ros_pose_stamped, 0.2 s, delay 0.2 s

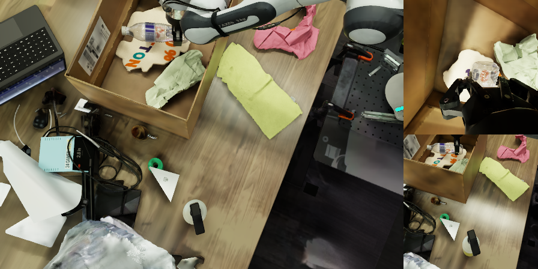R 765 114 77, 9 4 -99, -44 90 0, 59. Camera 467 595 1153, 7 -18 -98, -91 -41 1
pose: {position: {x: 0.7649, y: 0.1137, z: 0.0767}, orientation: {x: -0.228, y: 0.972, z: 0.010, w: 0.050}}
gripper: {position: 0.0592}

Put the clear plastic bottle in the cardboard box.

pose: {position: {x: 0.7639, y: 0.1134, z: 0.0775}, orientation: {x: -0.229, y: 0.972, z: 0.009, w: 0.049}}
gripper: {position: 0.0191}
